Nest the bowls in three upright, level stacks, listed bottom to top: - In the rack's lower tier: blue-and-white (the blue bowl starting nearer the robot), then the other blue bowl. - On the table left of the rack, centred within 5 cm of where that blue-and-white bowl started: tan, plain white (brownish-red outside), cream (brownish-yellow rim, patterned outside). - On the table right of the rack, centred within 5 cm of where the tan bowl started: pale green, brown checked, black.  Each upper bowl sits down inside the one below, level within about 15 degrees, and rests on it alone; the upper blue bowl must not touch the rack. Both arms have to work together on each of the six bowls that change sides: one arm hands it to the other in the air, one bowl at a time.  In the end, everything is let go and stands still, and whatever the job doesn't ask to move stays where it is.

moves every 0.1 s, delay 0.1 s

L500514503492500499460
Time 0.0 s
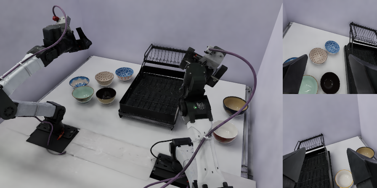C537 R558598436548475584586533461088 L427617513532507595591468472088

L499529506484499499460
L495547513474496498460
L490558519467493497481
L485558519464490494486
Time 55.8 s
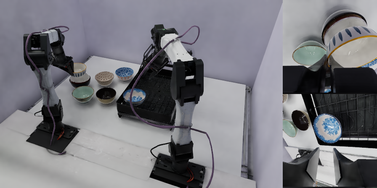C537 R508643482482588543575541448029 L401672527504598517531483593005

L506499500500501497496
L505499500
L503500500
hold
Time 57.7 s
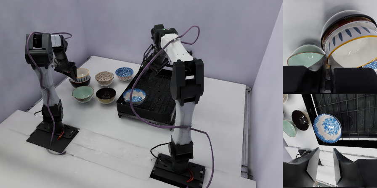C537 R508643482482588543575541448029 L404681527508599514531484594005

L497509499497500502496
L498507498
L499503499
hold
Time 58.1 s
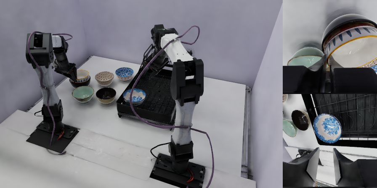C537 R508643482482588543575540448029 L403683527506599512531487594005

hold
hold
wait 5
L500499499500500500526
L500499499500500500526
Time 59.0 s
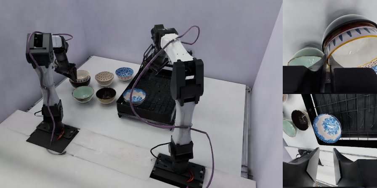C537 R508643482482588543575540448029 L403683527506599512531487594007

L500499499500500500523
hold
hold
hold
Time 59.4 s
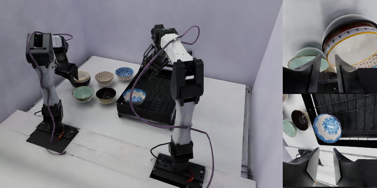C537 R508643482482588543575540448029 L403683527506599512531487594030

hold
L501488490497502499500
L501477481494504499500
L500461476497512497500
L499447474502520496500
L497456469507531493500
L494472463510538492500
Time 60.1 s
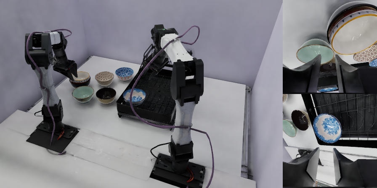C537 R508643482482588543575540448029 L404674523508599510541487590030

L493493458510541492500
L495507454510542492500
L499516457511540493500
L500519463513537493500
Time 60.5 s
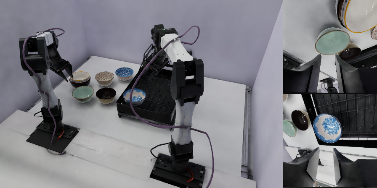C537 R508643482482588543575540448029 L401670509519597514567476571030

L503523472510526494500
L505525479506516495500
L505518490503508497500
L503510498503505498500
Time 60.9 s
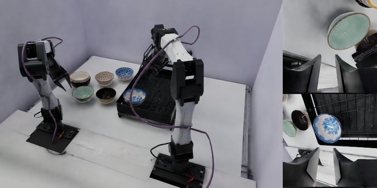C537 R508643482482588543575540448029 L401677498527595513579470553030

L501502504504503498500
L501501504504502498500
L501501502503502498500
L501501501502502498500
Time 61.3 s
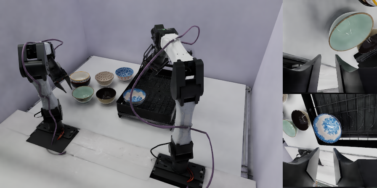C537 R508643482482588543575540448029 L401679498528595515580469551030

hold
hold
hold
hold
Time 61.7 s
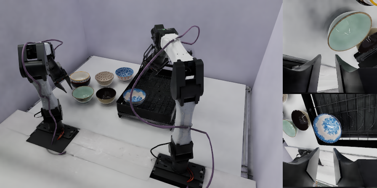C537 R508643482482588543575540448029 L402679498529594516581467549030

hold
hold
L501507506501499500500
L503513512504498501500
L506522514504498501500
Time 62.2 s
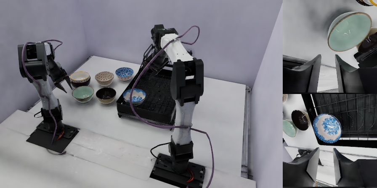C537 R508643482482588543575540448029 L402679499529594517581466549030

L510527514503498501500
L511527512501498500500
L511527510
L508522505498498500500
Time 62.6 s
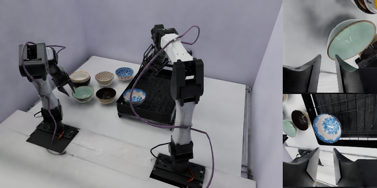C537 R508643482482588543575540448029 L404687500530594518581465548030

L508518500497499500500
L505511501
L504507501
L502504502
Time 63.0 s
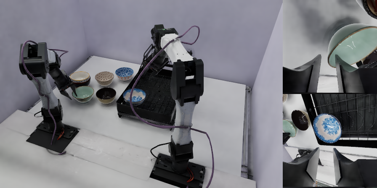C537 R508643482482588543575540448029 L406692500530594517580465548030

L502503501
L502503500
L502503499
L502503499
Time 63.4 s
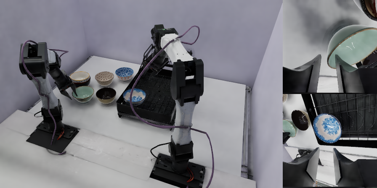C537 R508643482482588543575540448029 L406692500530594517580465549030

hold
hold
hold
hold
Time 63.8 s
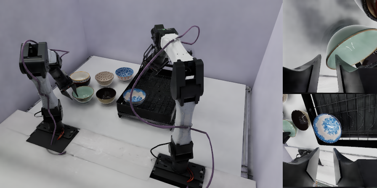C537 R508643482482588543575540448029 L407693500530594516580466550030

hold
hold
hold
hold
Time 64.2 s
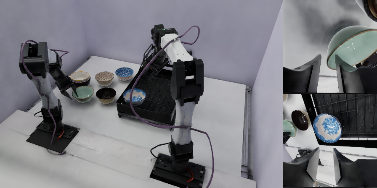C537 R508643482482588543575540448029 L406693500530594516580467550030

L500500500500501500470
L500499500500501500470
L500499500500501500481
L500500500500500500495
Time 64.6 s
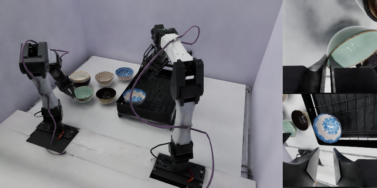C537 R508643482482588543575540448029 L406693500530594516580466550006

L500499500500500500495
L500499500500500500495
L501485491495499500495
L503471481490498500495
L514450480492499502495
L526431483497501504495
L544425486506504504495
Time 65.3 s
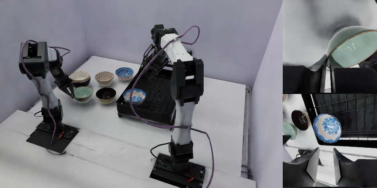C537 R508643482482588543575540448029 L407689497527596508581472552006

L554429486511506504495
L565443484512507501495
L571452486512507500495
L579460493513507496495
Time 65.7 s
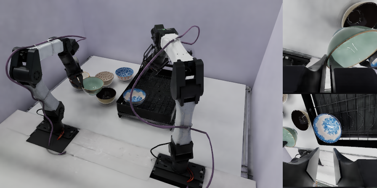C537 R508643482482588543575540448029 L426669491523596514590473533006

L586463499514508493495
L590468504513509490495
L594471508513510488495
L595472516513512486495
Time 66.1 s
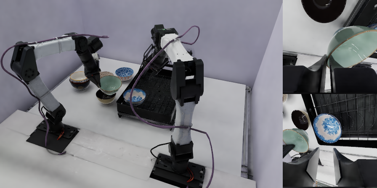C537 R508643482482588543575540448029 L447662485526595517595472515006

L596470522512513484495
L580472529510510485495
L564475531509507486495
L539477523507503488495
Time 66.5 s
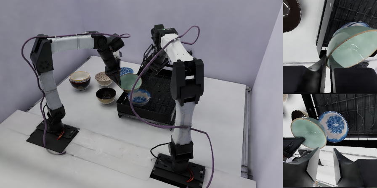C537 R508643482482588543575540448029 L474661488533593517594467498006

L524476514506502489495
L516475509505502489495
L514475509505501490495
L514475509505501489495
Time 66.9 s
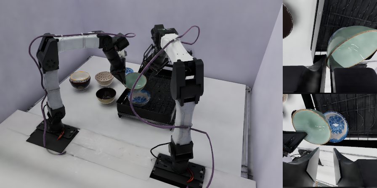C537 R508643482482588543575540448029 L478661491534592518594466496006

L515475508505501489495
L514477507504501490495
L510482505504501492495
L505487503502500495495
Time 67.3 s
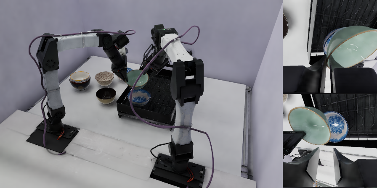C537 R508643482482588543575540448029 L481658492539590520592461494006

L501493501501500497495
L498495500
L498496501
L498498501
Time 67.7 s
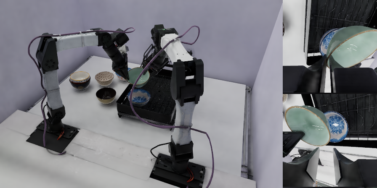C537 R508643482482588543575540448029 L482656492542588520590458493006

hold
L500502500
L500502500
L500502500
L500502500
L500502500
L500502500
L500502500
L500502500
L500502500
R498504508503500501500 L500502500
R495508517506500502500 L500502500
R493518521507500502500
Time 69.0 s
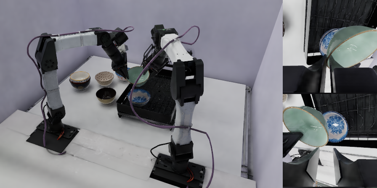C537 R508644482482588543575540448029 L482655493543588521590457493006

R492524523507500502500 L500502500
R494524517504500501500
R495520512501500500500
R495510510
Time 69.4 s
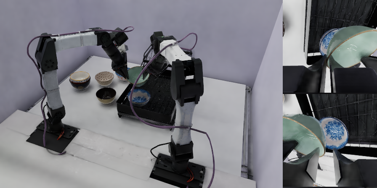C537 R507652484482588544575541448029 L482655493543588521590457493006

R495507508
R496508507
R496508506
R496508506
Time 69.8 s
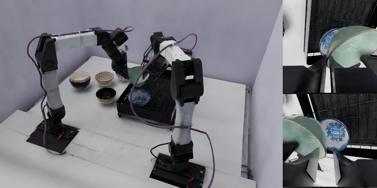C537 R507652485482587545575542449029 L482655493543588521590457493006

R496508505
R496508505
R497507503
R497504502
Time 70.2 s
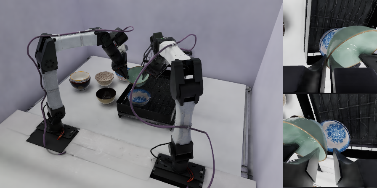C537 R507654486482587545575542449029 L482655493543588521590457493006

hold
hold
hold
hold
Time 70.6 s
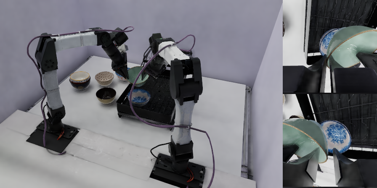C537 R506654487482588545575542449029 L482655493543588521590457493006

R501499500500500500470
R501499500500500500470
R501499500500500500482
R500498500501500501494
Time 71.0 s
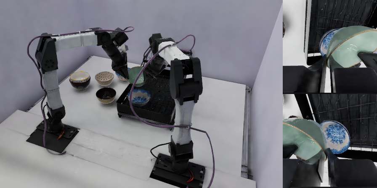C537 R506655487482588544575541449006 L482655493543588521590458493006

R499498500501500501494
R499498500501500501494
hold
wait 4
R500498500
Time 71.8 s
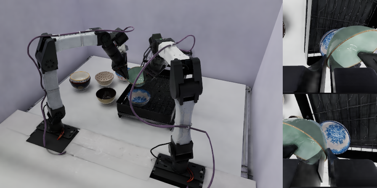C537 R506655487482588545575541449006 L482655493543588521590458493006

R501498500
R501498500
R500498500
R500498500
R501498500
R501498500
R500498500
R500498500 L499500499500500500526
R500498500 L499499499500500500526
R500498500 L487492492498499503523
R500496500 L474485485496499507500
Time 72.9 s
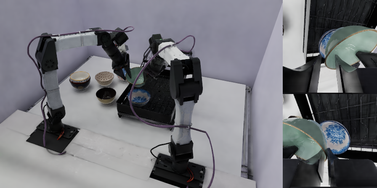C537 R506656487482588544575541448006 L483655493544587521590457493030

R500496501 L463470490494492507500
R500496501 L457454496494485505500
R513495496500502501494 L456460517494474501500
R526495492498504501494 L455475532494466501500
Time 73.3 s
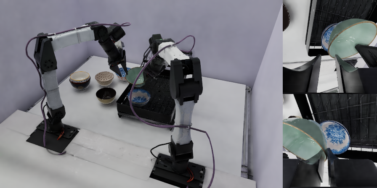C537 R506655487482588544575541448006 L477647492541589520591458503030

R547493489496515503494 L455500542492464502500
R564494489494526504494 L459514547492464502500
R568498490493533505494 L459528548493466502500
R565500492493537507494 L459542548493468502500
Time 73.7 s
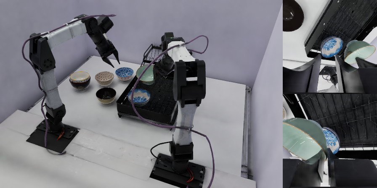C537 R522652486488588547563543435006 L466643505536589527582456537030

R561505495494539507494 L458552545493468503500
R560508497495539507494 L457551544493468503500
R562512498496539506494 L457548543493466502500
R564515499497539506494 L456547543493465503500
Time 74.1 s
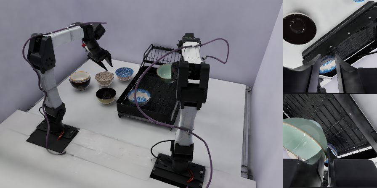C537 R543652484501589546530543415006 L455656518527592529565461565030

R566520499498538506494 L456550542492465503500
R568524501500538505494 L456552540492466504500
R568529502500539505494 L463551526492475505500
R568532503500539505494 L470549514492484506500
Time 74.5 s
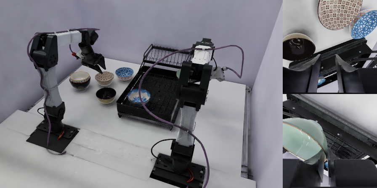C537 R563656482512590541491542410006 L444669531518594529539466586030

R568534503499540505494 L481535503494492506500
R567535503498541505494 L487522500496497506500
R567535501499542505494 L489513499497498506500
R567532499500543504494 L489511497497499506500
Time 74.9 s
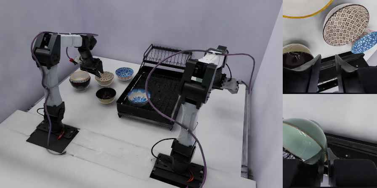C537 R581662480521591535459541419006 L441677534515595526531470590030

R568532498501541503494 L488511496497499506500
R567534498502539501494 L488511496497499506500
R551538496499528501494 L489511496497499505500
R535541494497518501494 L491510495497500504500
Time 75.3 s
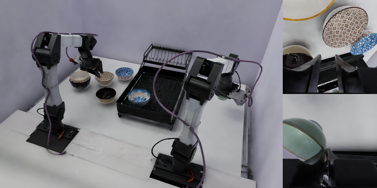C537 R601673478528593523425537444006 L440677534513595527530470591030

R519531496497510500494 L494507495497500503500
R508524498496504500494 L497503496
R505516499497502499494 L499501497
R505513500497501499494 L500499498
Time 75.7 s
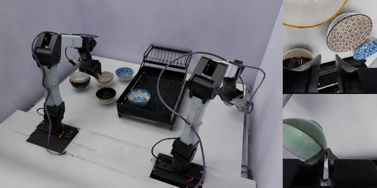C537 R606678476530593520419536453006 L438680534509596525530474592030

R505513499496501499494
R504514498496501499494
R503513498496501500494
R502509498 L502498501
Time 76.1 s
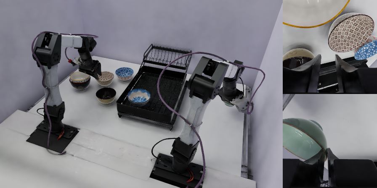C537 R607680476531593519419536454006 L437680533509597524531474592030

R500505499 L502498501
L502498501
L502498501
L501498501
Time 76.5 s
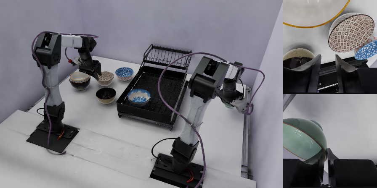C537 R608682476531594517419535454006 L437680533509597524531475592030

L501499501
R499507501 L503504506502500499500
R499514502499500502494 L505509512504500498500
R500522503498500502494 L506519515504500498500
R500527503497499503494 L506527516503500498500
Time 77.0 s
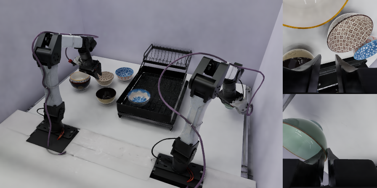C537 R608684476531594516418535454006 L438680534509596525531473591030

R498526501498499503494 L505532511
R496522498498499502494 L504531509501500499500
R497512499 L503525505500500500500
R499504501 L502520503499500500500
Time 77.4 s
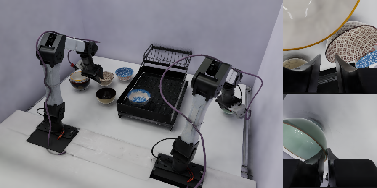C537 R607692475528595513417530452006 L439689537509597524531474591030

R500501502 L501513501
R499501501 L501509500
R498502500 L501505500
R498502500 L501505499
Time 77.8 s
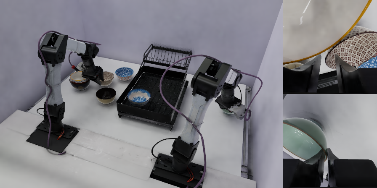C537 R608692476528595514418531453006 L439692537509597524531475592030

R498502500 L500505499
R498502500 L501505499
L500504499
L501503500
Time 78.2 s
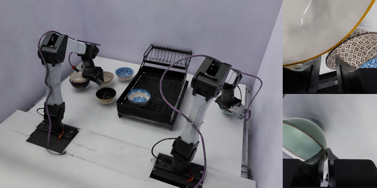C537 R608692476528595513418531452006 L439693537509597524531475592030

hold
hold
hold
hold
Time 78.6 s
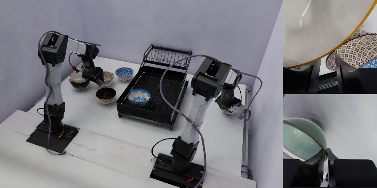C537 R608692476528595513418531452006 L439694537509597524531474592030

hold
R499500500500500501525 L500500499500500500470
R499500500500500501525 L500499499500500500470
R499500500500500501522 L500499499500500500481
R498501499 L499499499500500500496
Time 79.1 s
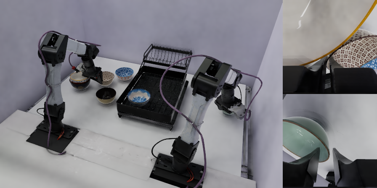C537 R608692476529595514418532453029 L439694538509597524531474592006

R498501498 L499499499500500500495
R498501498 L499500499500500500495
R498501498
R489490490496499503500 L498491492497501501495
R480479483493498505500 L496482485494502502495
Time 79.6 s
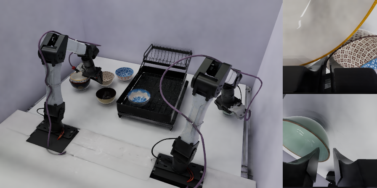C537 R608692476528595514418531453029 L439694538509597524531474592006

R467461491494489504500 L504464481495508503495
R458442505497480500500 L511446479497514503495
R448436522501469496500 L523435481503520501495
R440442530502463495500 L534428485510525499495
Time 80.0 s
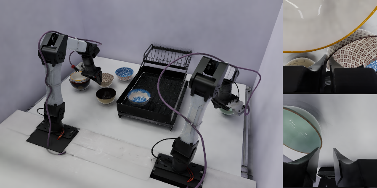C537 R599685476523597511422525442029 L439690532507599515537484591006

R436455526500460496500 L539431484513528497495
R435464522499460497500 L539436481513529497495
R435464516499460496500 L539444478512529497495
R435462513500459495500 L539448476512530497495
